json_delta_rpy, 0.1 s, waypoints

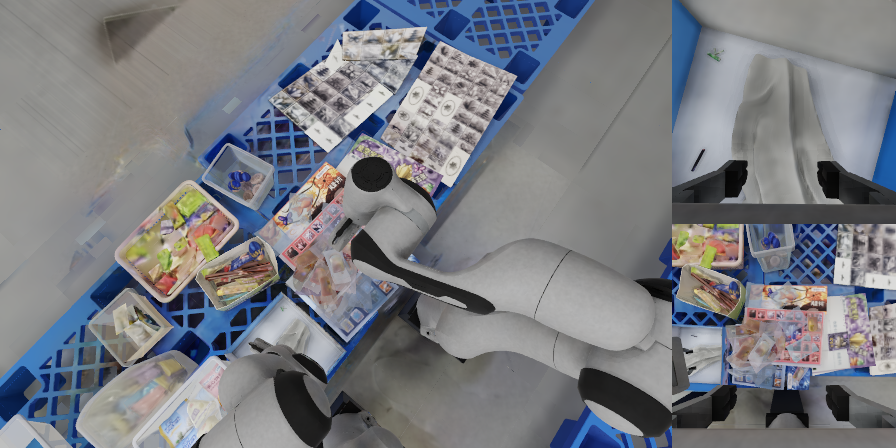R 329 -221 378, 1 1 -100, -1 -100 -1, 78. L 279 174 55, 0 0 -100, -98 -20 0, 59. Camera 218 8 1235, 17 -21 -96, -78 -62 0

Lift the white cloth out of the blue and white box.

{"left": {"position": {"x": -0.3, "y": -0.7, "z": -3.4}, "rotation": {"roll": 0.0, "pitch": 0.7, "yaw": 0.4}, "grip": 0.78}}
